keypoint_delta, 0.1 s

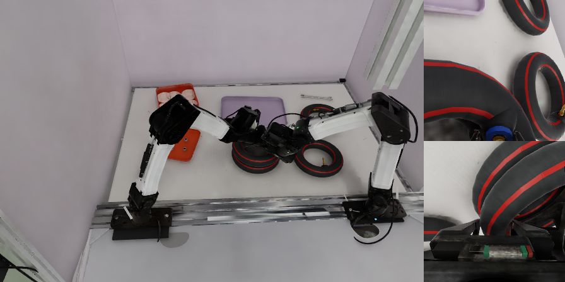R 251 869 807, -7 81 58, -85 -35 38, 43. L 219 852 859, 73 57 38, 68 -64 -34, 19. Camera 939, 0 71 71, 100 0 0

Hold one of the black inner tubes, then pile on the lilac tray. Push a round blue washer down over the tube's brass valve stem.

R500501500492499501507508492 L499500500509492495491509505
